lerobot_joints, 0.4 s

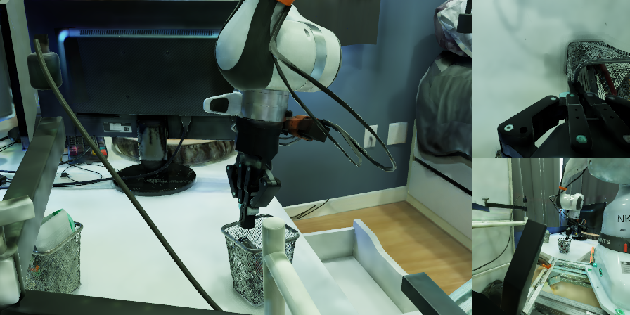R joints 35 13 -7 -148 40 158 -89, 376 214 110, -8 22 -97, -98 16 12, 4. Camera -189 719 514, 71 -60 -36, -65 -76 0
{"j1.pos": 35.3, "j2.pos": 12.7, "j3.pos": -6.6, "j4.pos": -147.8, "j5.pos": 40.0, "j6.pos": 157.9, "j7.pos": -88.6, "grip.pos": 5}

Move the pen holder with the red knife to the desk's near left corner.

{"j1.pos": 34.5, "j2.pos": 12.2, "j3.pos": -5.6, "j4.pos": -148.7, "j5.pos": 40.9, "j6.pos": 158.6, "j7.pos": -89.9, "grip.pos": 0}
